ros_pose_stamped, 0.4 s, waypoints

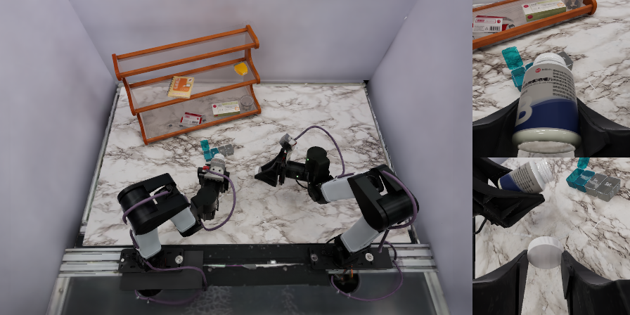R 269 -51 100, 33 93 -15, 83 -36 -43, 39. L 292 97 83, 98 -17 -7, -17 -98 -3, 49. Camera -155 47 962, 49 -2 -87, -1 -100 1
right_pose: {position: {x: 0.2695, y: -0.0507, z: 0.0995}, orientation: {x: -0.701, y: -0.292, z: -0.434, w: 0.484}}
right_gripper: {position: 0.0386}
left_pose: {position: {x: 0.2921, y: 0.0975, z: 0.0834}, orientation: {x: 0.729, y: -0.076, z: 0.679, w: 0.047}}
left_gripper: {position: 0.0493}

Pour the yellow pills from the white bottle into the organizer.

right_pose: {position: {x: 0.2701, y: -0.0503, z: 0.1022}, orientation: {x: -0.698, y: -0.294, z: -0.437, w: 0.485}}
right_gripper: {position: 0.0246}
left_pose: {position: {x: 0.3292, y: 0.1158, z: 0.0555}, orientation: {x: 0.721, y: 0.195, z: 0.664, w: 0.031}}
left_gripper: {position: 0.0353}
